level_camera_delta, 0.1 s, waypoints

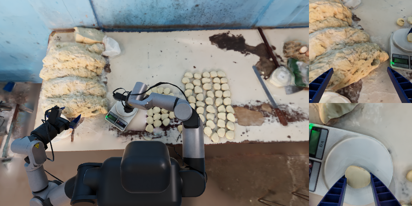R -156 1091 354, -32 94 12, 34 0 94, 42. L -456 958 269, 30 60 74, 92 1 -39, 102. Camera 1144, 1 95 33, 100 -2 0

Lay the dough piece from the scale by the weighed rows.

R501500500500500500496
